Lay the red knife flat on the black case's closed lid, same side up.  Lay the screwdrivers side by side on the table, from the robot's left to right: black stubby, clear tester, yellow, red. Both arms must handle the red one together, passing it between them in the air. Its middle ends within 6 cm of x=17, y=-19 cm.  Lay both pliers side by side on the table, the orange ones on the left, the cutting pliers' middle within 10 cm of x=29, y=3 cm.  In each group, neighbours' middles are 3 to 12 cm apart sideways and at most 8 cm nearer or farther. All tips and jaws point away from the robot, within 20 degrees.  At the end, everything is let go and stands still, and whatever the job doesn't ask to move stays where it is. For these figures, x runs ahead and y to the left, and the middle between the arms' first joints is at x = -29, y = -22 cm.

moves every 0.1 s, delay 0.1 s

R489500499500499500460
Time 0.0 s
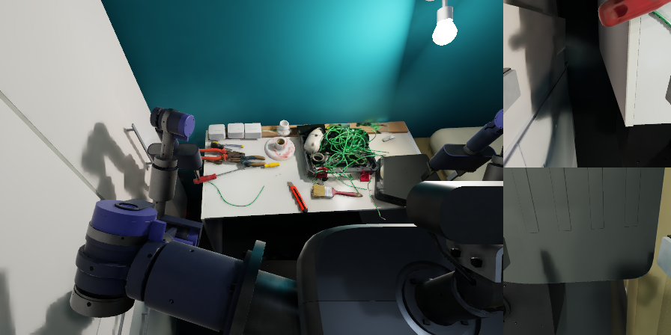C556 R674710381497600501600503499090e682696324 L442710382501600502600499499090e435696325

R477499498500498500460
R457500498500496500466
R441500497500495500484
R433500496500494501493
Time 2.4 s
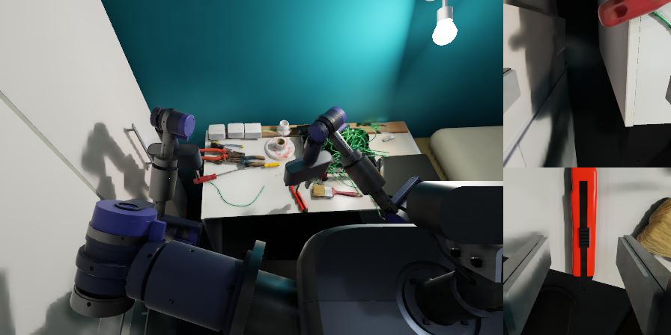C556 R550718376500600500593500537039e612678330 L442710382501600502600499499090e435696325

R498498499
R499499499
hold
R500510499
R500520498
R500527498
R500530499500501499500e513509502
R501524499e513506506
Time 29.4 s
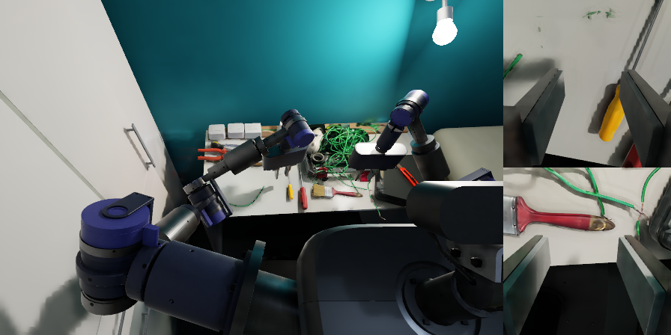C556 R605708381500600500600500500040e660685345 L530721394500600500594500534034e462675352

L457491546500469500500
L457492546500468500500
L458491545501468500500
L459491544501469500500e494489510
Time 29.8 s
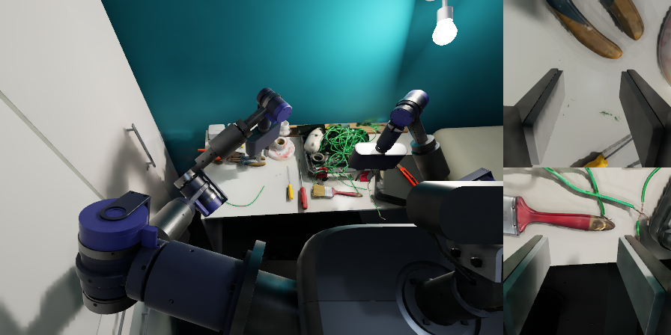C556 R605708381500600500600500500040e660685345 L512718413500600500567500574034e456671356

L458491546500469500500e496486512
L459493544500469500500
L461495542500471500500
L472504530500480500500
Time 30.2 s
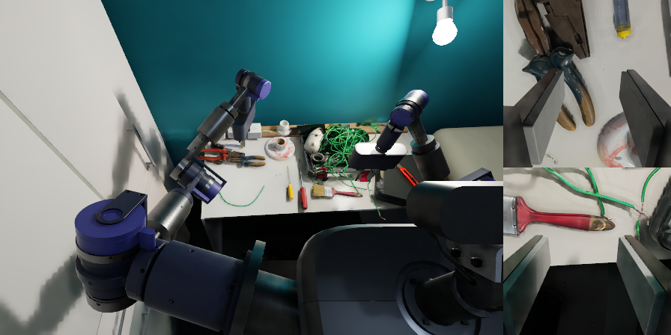C556 R605708381500600500600500500040e660685345 L496715430499600500532500595034e453666361

L483512519500488500500
L492509508500495500500
L498502502
hold
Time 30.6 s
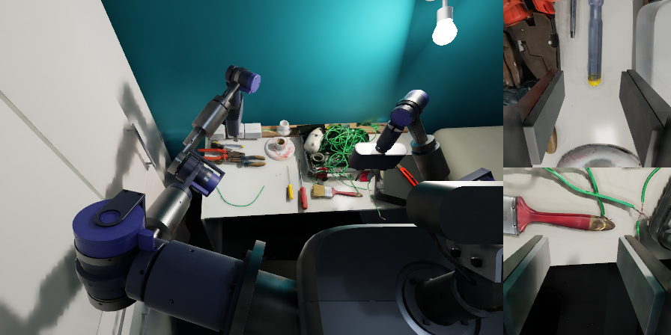C556 R605708381500600500600500500040e660685345 L487718439499600500511500599034e452662364

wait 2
L501513501
L501526502
L500531501
L500530500
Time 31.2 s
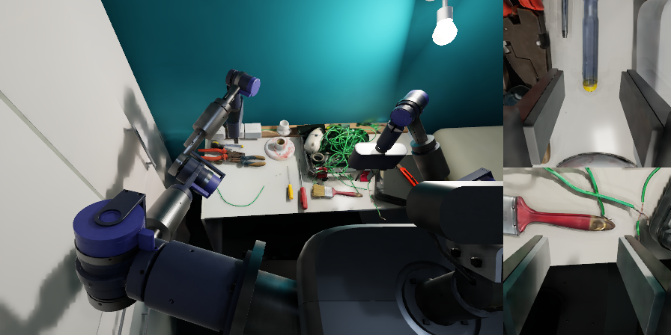C556 R605708381500600500600500500040e660685345 L487723440500600500510500599034e452663363

L500523499
L500516499
L500509500
L500505500
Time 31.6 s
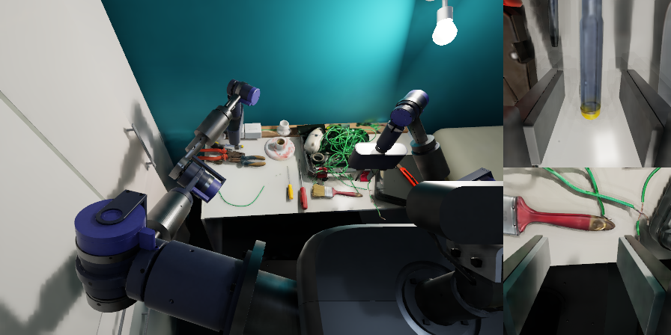C556 R605708381500600500600500500040e660685345 L487733440500600500510500599034e453666361

L500502500500499500467
L500501500500499500467
L500500500500500500485
L500500500500500500487
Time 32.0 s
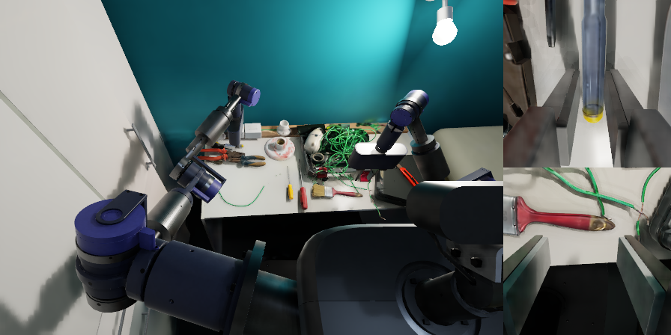C556 R605708381500600500600500500040e660685345 L487734440500600500510500600014e453666361

L500500500500500500487
L500500500500500500487
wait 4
L509500499
L519499498
L524498498
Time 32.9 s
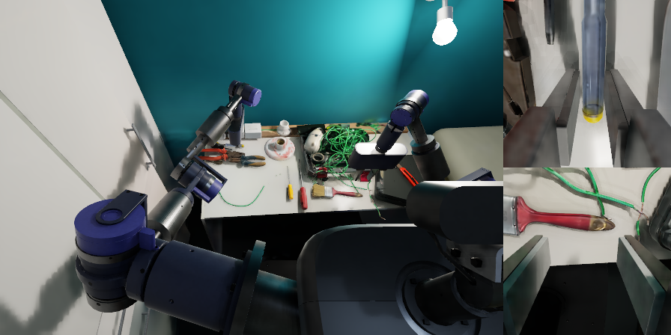C556 R605708381500600500600500500040e660685345 L488734440499600500510500600014e454666361

L524498498
L520492498
L515484499
L510466496500503500490
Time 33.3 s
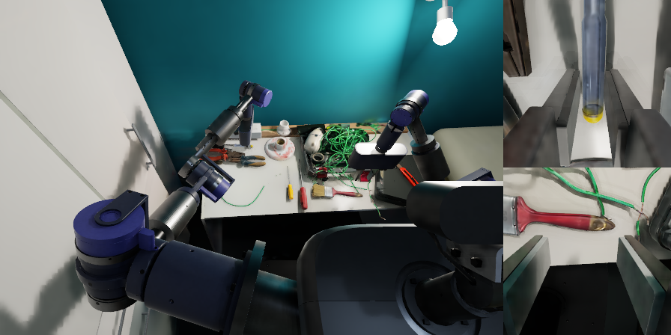C556 R605708381500600500600500500040e660685345 L498732439500600500510500600014e460664362

L506450493500506500490
L513466478501517500490
L520487464501527500490
L522501456499530500490
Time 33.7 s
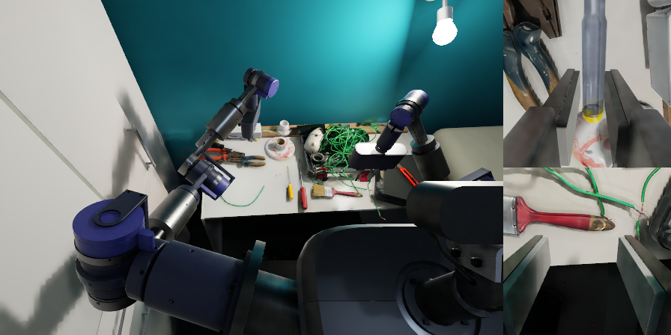C556 R605708381500600500600500500040e660685345 L503717435500600502523498597014e460663363

L523502457500530500490
L522503458500530500490e504521482
L522503459499530500490e506518483
L523503457500529500490
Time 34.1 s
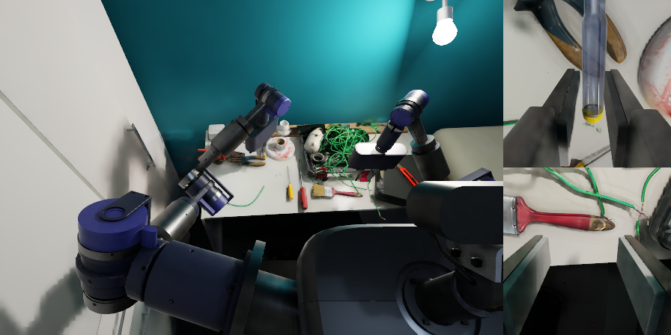C556 R605708381500600500600500500040e660685345 L512718417500600501564499577014e460672356

L523502457500530500490
L523502457500530500490
L522502458500530500490
L522507459500529500490
